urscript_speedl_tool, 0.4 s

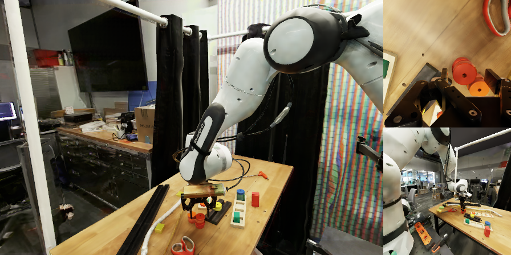R 8 509 641, 0 100 0, -100 0 -7, 57. Camera 561, -1 22 97, 100 5 0

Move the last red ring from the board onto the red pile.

speedl(in_tool([-0.106, -0.024, -0.039, 0.00, 0.01, 0.06]), a=5)
rq_move(55)
